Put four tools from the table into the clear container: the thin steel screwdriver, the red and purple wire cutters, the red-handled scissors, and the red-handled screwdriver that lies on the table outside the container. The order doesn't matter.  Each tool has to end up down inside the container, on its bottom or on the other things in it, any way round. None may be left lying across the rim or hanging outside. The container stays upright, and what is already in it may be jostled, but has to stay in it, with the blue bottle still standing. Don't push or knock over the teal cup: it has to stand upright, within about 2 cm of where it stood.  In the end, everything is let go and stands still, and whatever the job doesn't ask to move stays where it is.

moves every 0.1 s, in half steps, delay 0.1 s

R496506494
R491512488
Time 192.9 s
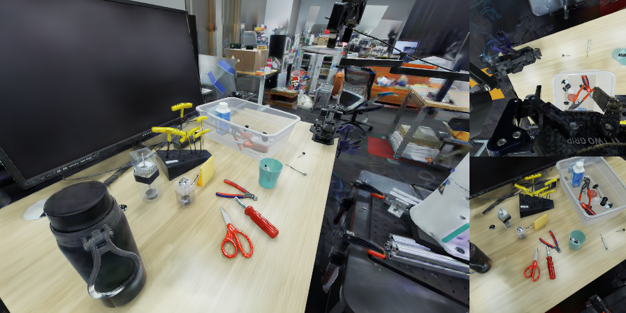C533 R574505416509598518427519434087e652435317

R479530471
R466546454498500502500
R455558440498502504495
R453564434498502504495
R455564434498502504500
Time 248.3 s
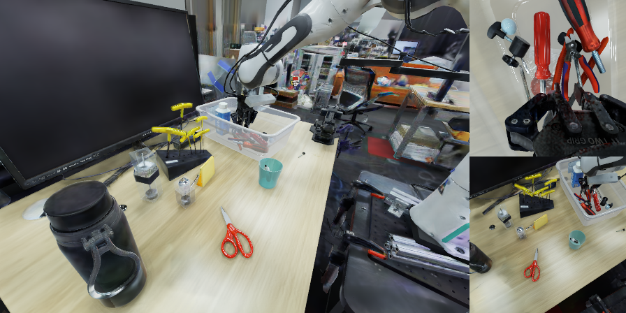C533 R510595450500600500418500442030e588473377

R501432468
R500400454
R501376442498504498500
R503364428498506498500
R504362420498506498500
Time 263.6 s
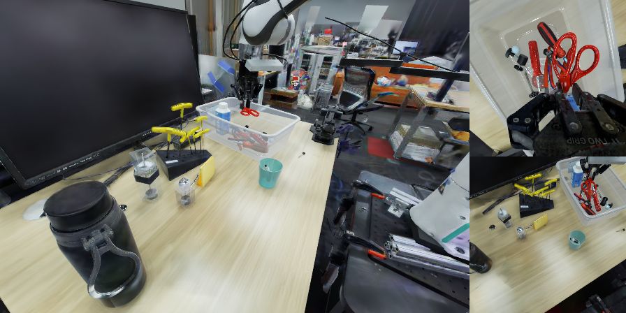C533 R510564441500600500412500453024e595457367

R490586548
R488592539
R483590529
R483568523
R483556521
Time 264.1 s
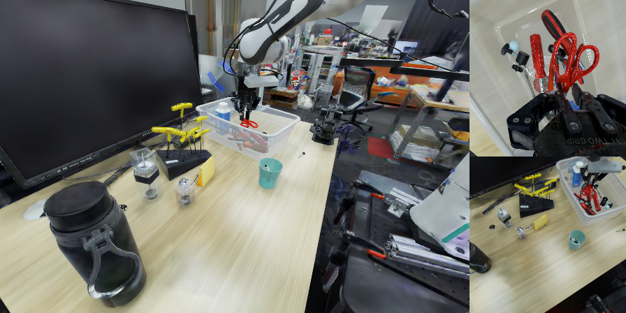C533 R511579445501600498412500453024e591464372

R485544519506498504490
R485538519506498504490
R487534517
R487526515
R487524515
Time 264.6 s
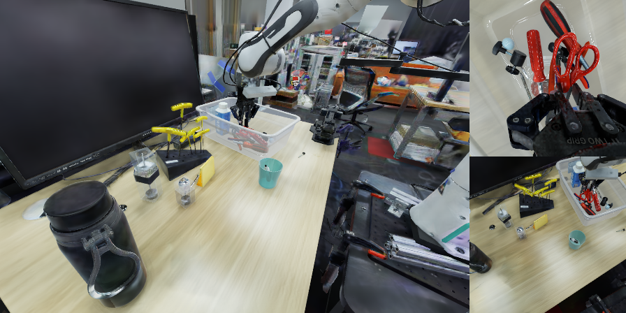C533 R510587446501600498412500452024e589468374

R487522515
R487522515
R487522515
R487524515
R487518515
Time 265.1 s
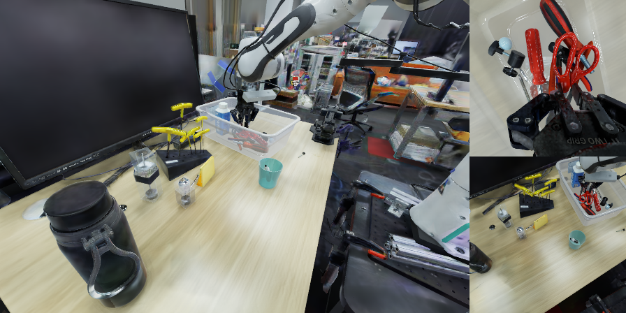C533 R510591446501600498412500452024e588470375

R487512515
R487508515
R487504515504500502517
R489504513504500502517
R492504508502500500517
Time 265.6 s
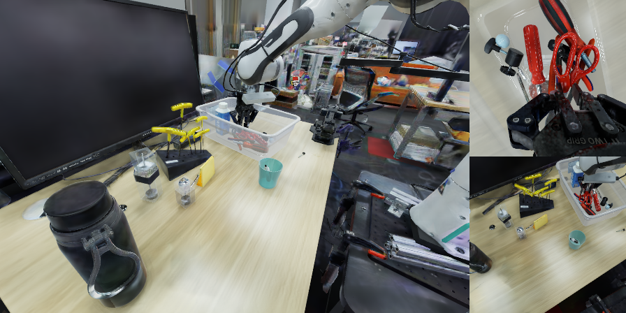C533 R509592447500600499412500452028e588471376

R496504504502500500510
hold
hold
hold
hold
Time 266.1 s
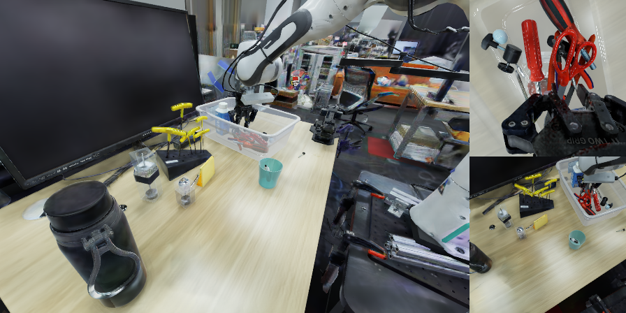C533 R508593448500600500412500452041e587472376

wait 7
R500488498
R500476498
R500446498
R502416498
R512378489498500498515
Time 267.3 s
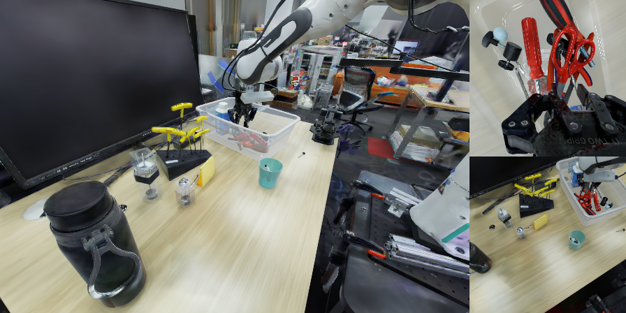C533 R507591449499600501412500452041e587471375

R523350481496500496515
R541336468496500496529
R556336457496500496520
R572354449496500496531
R583372440496500494523
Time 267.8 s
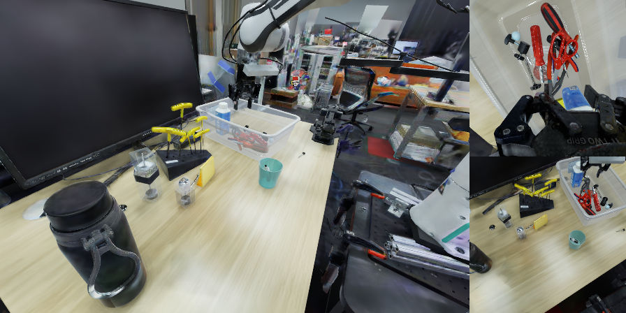C533 R508565448498600502412499452069e593460370

R572418447496500494514
R556458457496500494500
R541488468496498496500
R531504477496498496500
R525506483
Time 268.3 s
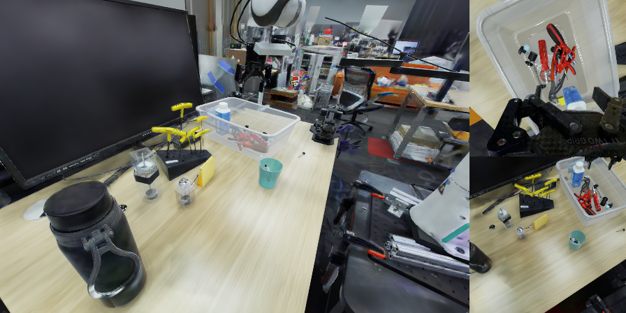C533 R515551443499600502412500453087e601451363

R521502487
R518496489
R514492493
R510492496
R504496498
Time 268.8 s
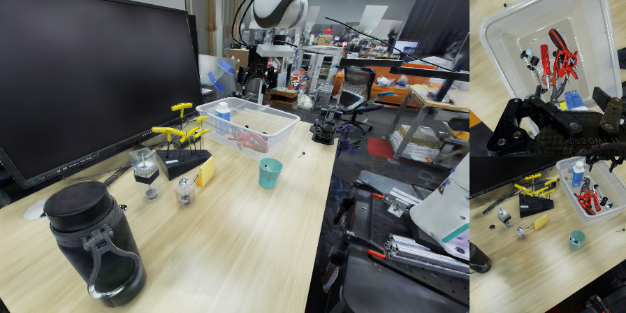C533 R518552441500600501412500452087e602450362

hold
hold
R496504498
R496502500
hold
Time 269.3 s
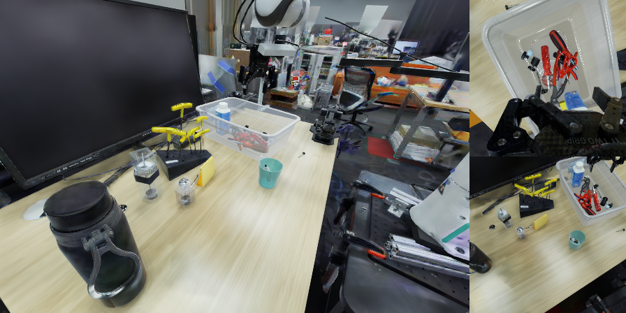C533 R518551441500600501412500452087e602449362

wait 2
R498502504
R498502502
R498502502
R496502502
R496502502
R498502504
R498502504
R498500504
R496500504
R496498504
R498498502
hold
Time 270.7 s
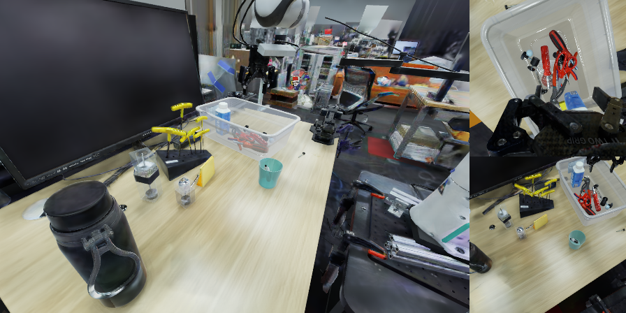C533 R518552441500600500412500452087e602449362

hold
hold
hold
hold
hold
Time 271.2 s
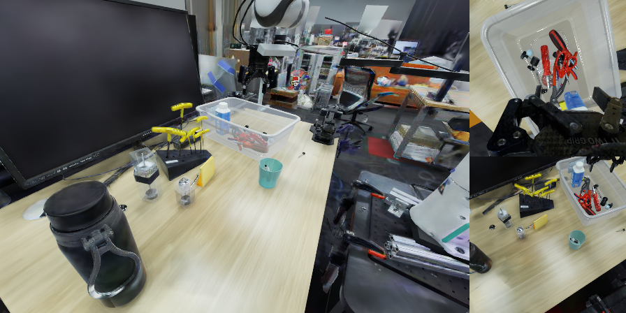C533 R518552441500600500412500452087e602450362

done
